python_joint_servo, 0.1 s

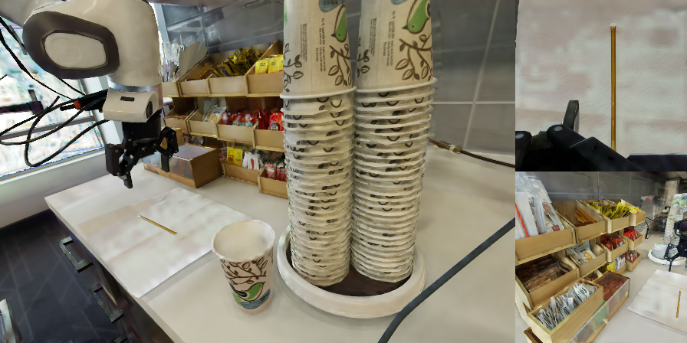R joints -15 -18 10 -146 24 123 67, 411 28 126, -3 31 -95, 100 7 -1, 88. Camera 203 -516 329, 66 64 -39, 65 -75 -12
arm.servo_j([-0.262, -0.315, 0.170, -2.544, 0.411, 2.141, 1.168])
arm.gripper.move(0.088)

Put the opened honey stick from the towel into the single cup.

arm.servo_j([-0.267, -0.298, 0.163, -2.561, 0.413, 2.176, 1.135])
arm.gripper.move(0.066)
